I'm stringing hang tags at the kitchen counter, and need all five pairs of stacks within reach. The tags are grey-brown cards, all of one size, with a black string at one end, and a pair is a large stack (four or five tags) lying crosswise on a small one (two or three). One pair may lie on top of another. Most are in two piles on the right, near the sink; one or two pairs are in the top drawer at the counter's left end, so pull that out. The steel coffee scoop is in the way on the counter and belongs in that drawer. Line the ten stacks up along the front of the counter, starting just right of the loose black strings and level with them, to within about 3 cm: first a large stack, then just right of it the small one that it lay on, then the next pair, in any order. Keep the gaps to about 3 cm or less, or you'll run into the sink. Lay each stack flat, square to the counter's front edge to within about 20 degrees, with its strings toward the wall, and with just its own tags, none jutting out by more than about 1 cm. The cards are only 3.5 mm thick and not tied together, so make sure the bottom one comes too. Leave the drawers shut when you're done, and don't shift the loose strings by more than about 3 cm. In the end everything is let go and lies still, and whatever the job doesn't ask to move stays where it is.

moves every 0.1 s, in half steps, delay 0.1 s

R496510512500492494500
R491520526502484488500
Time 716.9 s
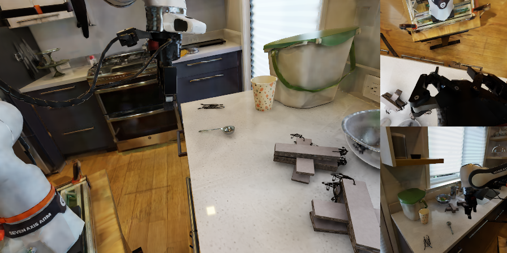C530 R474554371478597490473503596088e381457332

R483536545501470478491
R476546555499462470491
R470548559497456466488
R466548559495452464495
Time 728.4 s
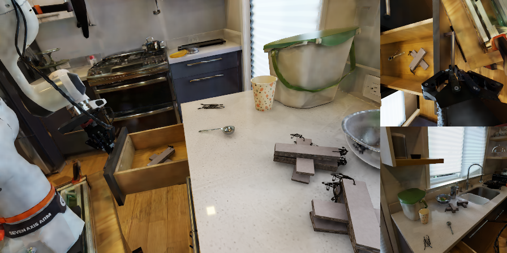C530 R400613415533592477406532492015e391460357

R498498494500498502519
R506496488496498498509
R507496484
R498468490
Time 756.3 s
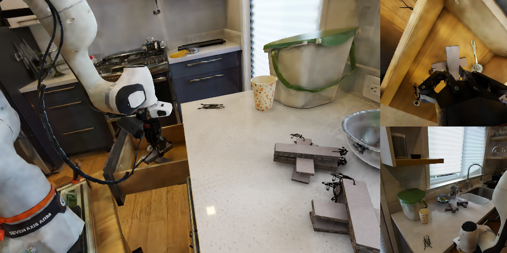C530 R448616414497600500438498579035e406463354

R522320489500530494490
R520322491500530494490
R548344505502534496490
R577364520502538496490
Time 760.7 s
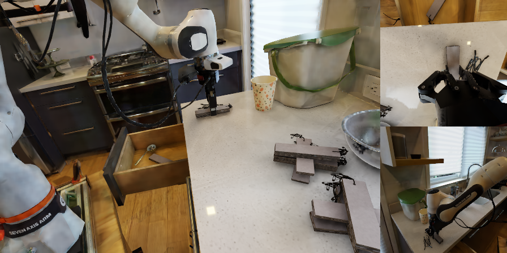C530 R507592428500600500497500600035e427472357

hold
R496500498
R498500496
R498500496
R498500496
R498500496
R498500496
R498498496500500502514
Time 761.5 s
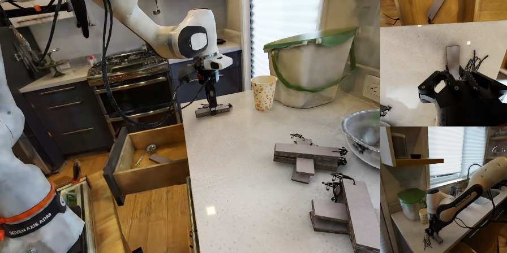C530 R507592429500600500497500600035e427472357

R498498496500500502509
R496498496500500502509
R496498498
R496498498
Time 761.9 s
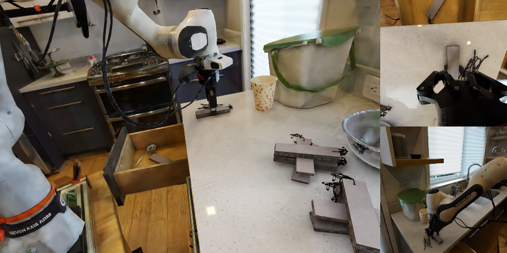C530 R507592429500600500497500600044e427472357

R496498498
R496470498
R494442498
R468430491500510502500
R442428488502518500500
R425438482502522500500
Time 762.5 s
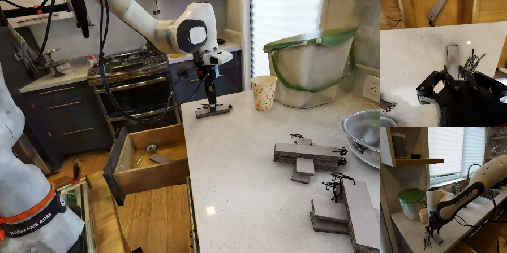C530 R506585428500600500500500600044e423469355

R403464475500526500507
R393484469500528502507
R387498468500530502505
R413500475502524500500
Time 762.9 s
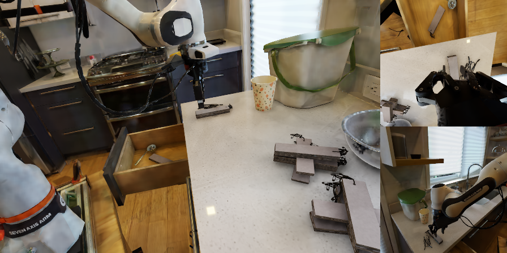C530 R493581424499600499513501599051e414464352

R417500477502524498500
R415500479504528496500
R405502477504530496500
R425502484504524494500
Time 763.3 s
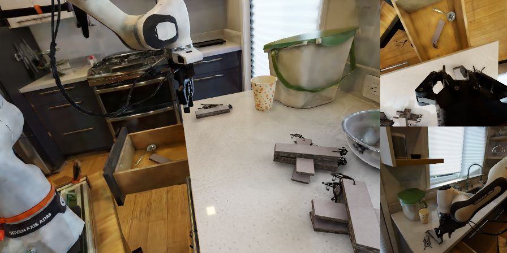C530 R481582421498600498525502597051e405461350

R421500480504524494508
R419500480504528494508
R409502477504532496506
R427500482504524496500
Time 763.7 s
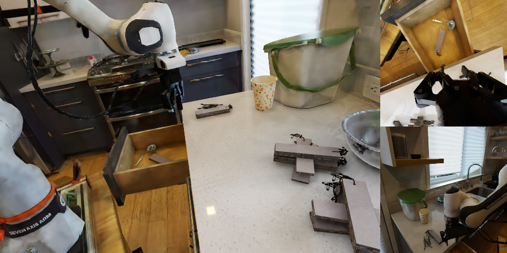C530 R470583418498600498537503593059e397459347

R427510482504524494500
R427520482506528494500
R419534480506532494500
R429554480504532494500
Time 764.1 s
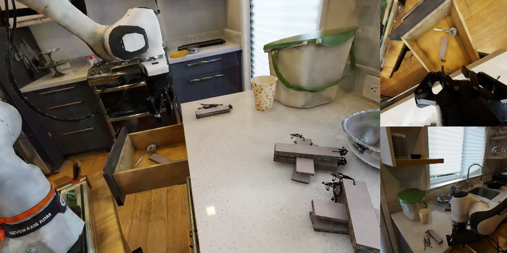C530 R461585415498600498547503588059e390458345

R443570484504530494500
R458582487504530496500
R474562495504522496500
R484568500504518498500
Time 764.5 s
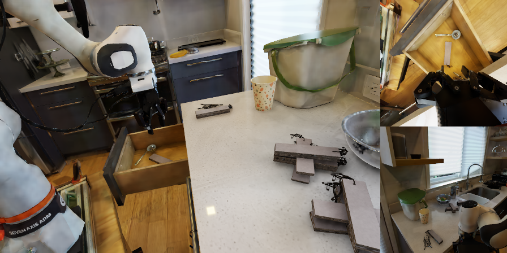C530 R451596411499600498560502580059e388458345

R494568506504516498500
R498572508504514498500
R500570508504512498500
R502558508504510498500
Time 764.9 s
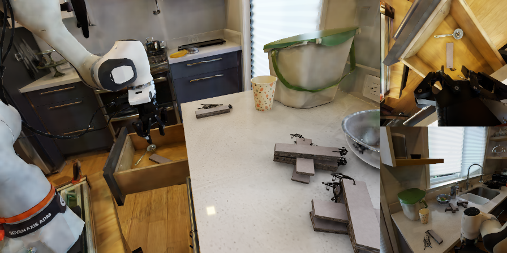C530 R450605410499600499566501575059e394458348

R502548510502508498500
R502540510502508498500
R502534512502506498500
R502528512504506498500
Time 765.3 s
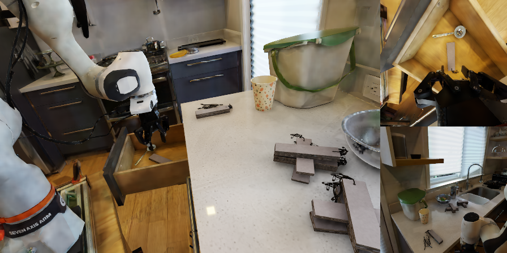C530 R449610410499600498569502573059e399460350

R504526512504504498500
R504524512
R504526510504504498500
R504522510
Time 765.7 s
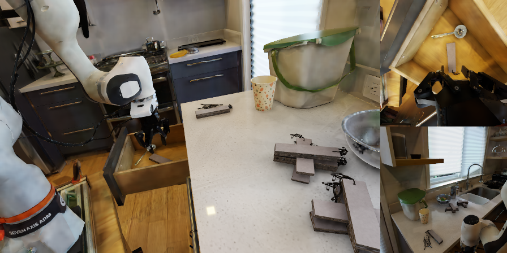C530 R449614410500600498570502571059e403461352

R506518508
R506512508
R508506508
R508504510
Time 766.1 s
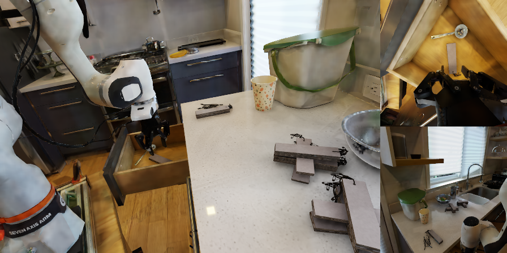C530 R449616410499600498571502571059e405461352

R508504510
R506504508
R504504504
R502502504
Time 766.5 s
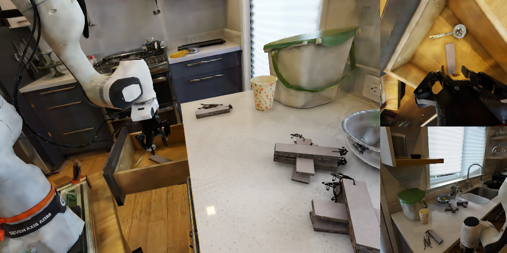C530 R449616411500600500571500571059e406461352

hold
hold
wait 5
R494518504
R490538508
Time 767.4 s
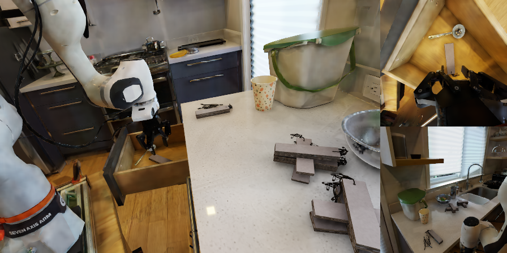C530 R450616411501600500571500571059e407462353

R490554512
R490562512
R492558512
R494548512
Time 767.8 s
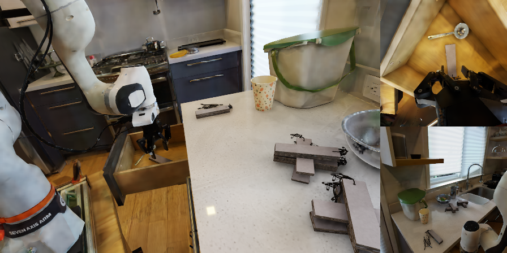C530 R449623411501600499571500571059e413465356

R496538512
R498530510
R500524508
R500522508
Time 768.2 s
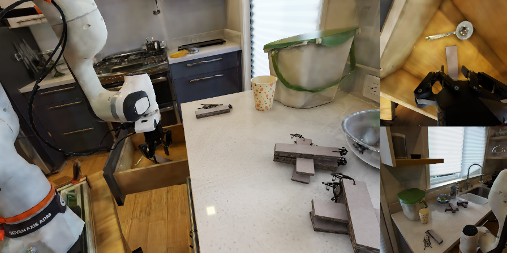C530 R448628412500600499571500570059e418468359

R500518506
R498516506
R498516506
R498512506
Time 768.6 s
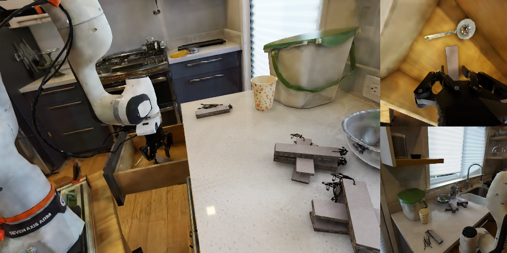C530 R448631412500600499571500570059e420469361

R498508506
R498504506
R498502504
R498500504
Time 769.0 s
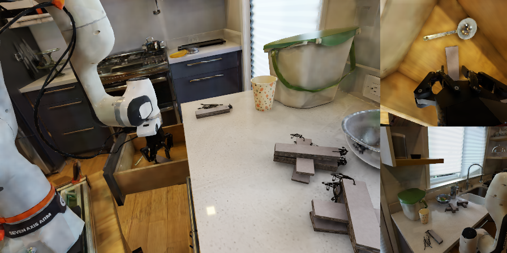C530 R448632412500600499571501570059e421470362

hold
hold
hold
hold
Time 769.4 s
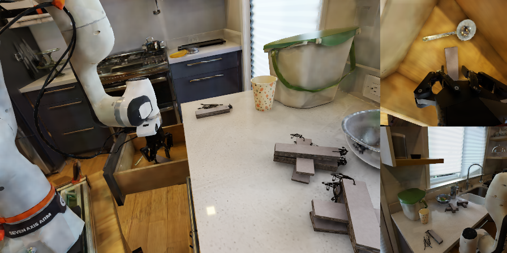C530 R448632413500600500571500571059e420470362

hold
hold
R500500498500500500460
R500498498500500500460
R500498498500500500460
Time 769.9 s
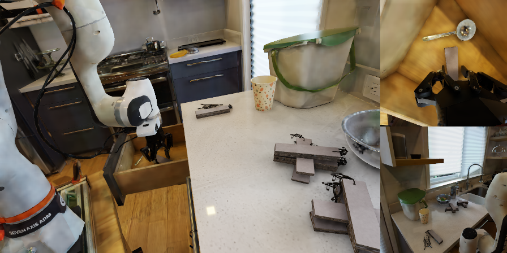C530 R448631413501600500571500570046e420470362

R498502498500500502460
R498504498500502502464
R498504498500500502465
R498504498500500502465
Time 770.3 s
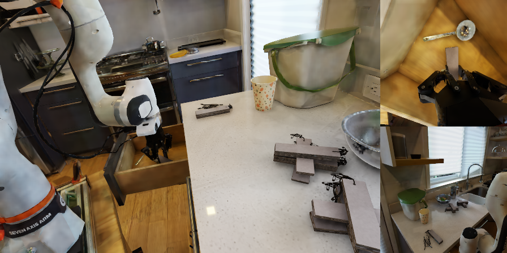C530 R449631413501600500571499570036e420470362

R498504498
R498476498500496502490
R498448498500492502490
R502416498500476502490
R508390492496460500490
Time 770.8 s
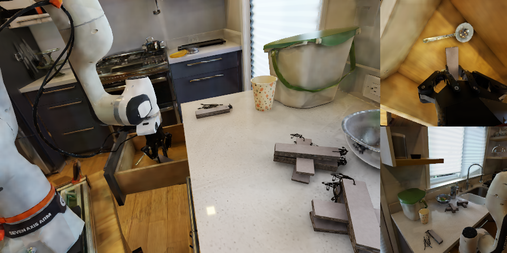C530 R448629415499600502569499572036e418468360

R511374484494448498490
R511370478494444496490
R505384474494448496490
R499400472494454498490
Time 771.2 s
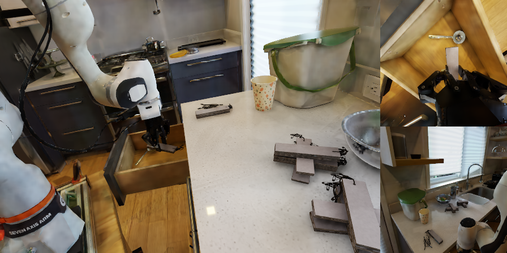C530 R451615417499600502552498585036e409463354

R493432472494468500490
R491458476496480500490
R489478478496490502490
R487488482496494502490
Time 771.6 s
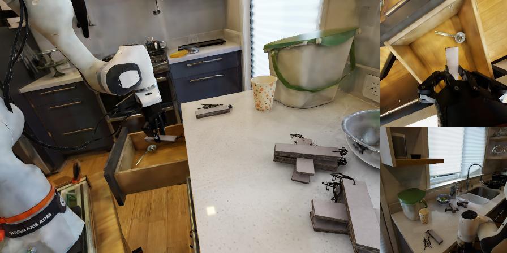C530 R452606415501600502539498592036e398459350

R488492484496496504490
R488490486496496504490
R492488488
R496490492
